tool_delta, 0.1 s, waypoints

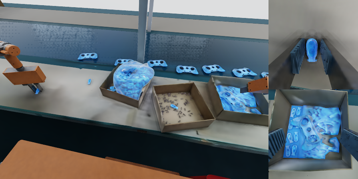R 561 449 388, 10 84 53, 99 -4 -12, 88. L -593 592 522, -1 100 0, 99 1 14, 25. Base. Head 11 49. Camera 605, 0 75 66, 100 0 0

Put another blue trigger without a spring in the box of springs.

R500501500499500500499 L500500500500500500485 B500500500 E499499
